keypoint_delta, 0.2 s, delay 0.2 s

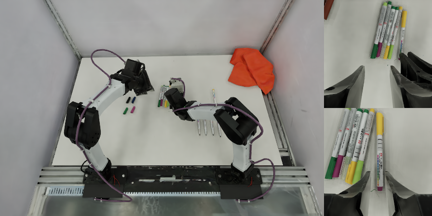R 39 903 554, -9 56 82, 99 0 11, 22. L -96 820 568, 31 79 54, 89 -43 12, 34. Camera 949, -3 87 49, 100 3 0

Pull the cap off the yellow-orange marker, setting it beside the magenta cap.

R501505500497502500506501501 L500500500504498501496502499
